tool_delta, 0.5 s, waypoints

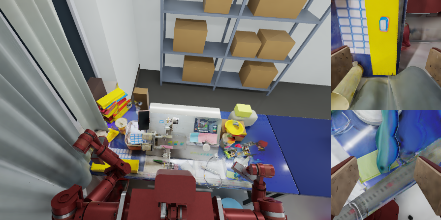R 540 1092 360, 20 95 24, 75 1 -66, 54. L -357 978 415, 0 100 -1, -6 -1 -100, 74. Camera 1179, 2 77 64, 100 -3 0

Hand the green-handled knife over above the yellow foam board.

R497502515499500502499
